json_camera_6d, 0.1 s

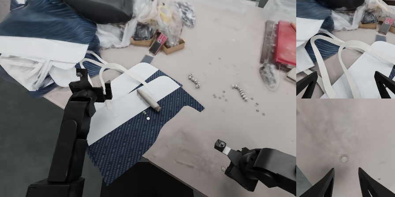R 289 247 459, -2 51 86, 68 -62 38, 42. L -212 -67 545, 1 -62 79, 100 3 1, 99. Base. Camera 553, 3 -51 -86
{"right": {"position": [0.289, 0.247, 0.459], "rotation": [-0.731, -0.596, 0.332, 0.682, -0.622, 0.384], "gripper": 0.042}, "left": {"position": [-0.212, -0.067, 0.545], "rotation": [0.027, -0.787, -0.616, 1.000, 0.028, 0.009], "gripper": 0.099}, "base": [0.000, 0.000, 0.000]}

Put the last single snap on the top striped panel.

{"right": {"position": [0.286, 0.250, 0.459], "rotation": [-0.733, -0.595, 0.330, 0.680, -0.620, 0.392], "gripper": 0.043}, "left": {"position": [-0.212, -0.067, 0.545], "rotation": [0.027, -0.787, -0.616, 1.000, 0.027, 0.008], "gripper": 0.099}, "base": [0.000, 0.000, 0.000]}
